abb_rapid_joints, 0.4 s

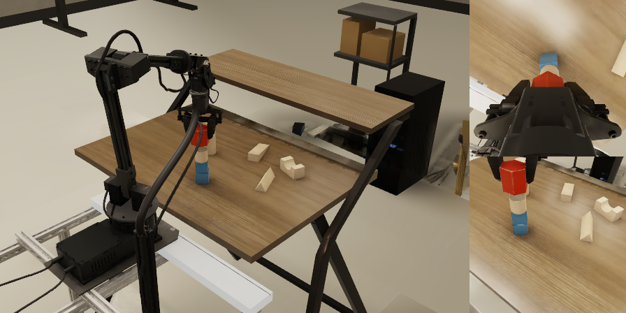R joints 15 -6 25 1 73 -21, 242 59 126, -1 0 -100, 58 -82 -1, 37. Camera -511 -773 680, 63 61 -48, 69 -72 0
MoveAbsJ [15.4,-5.7,25.4,1.2,72.6,-21.4], vmax, fine, tool0;
g_MoveTo 37.5;

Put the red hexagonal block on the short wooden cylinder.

MoveAbsJ [15.0,-5.2,27.2,1.9,69.9,-22.1], vmax, fine, tool0;
g_MoveTo 0.0;
